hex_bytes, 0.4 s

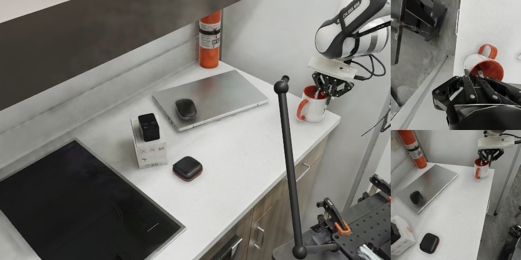R 427 727 1000, 1 100 0, -80 0 60, 5. Camera 812, 0 65 76, 100 0 0

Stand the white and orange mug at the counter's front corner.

808802805800800800F53
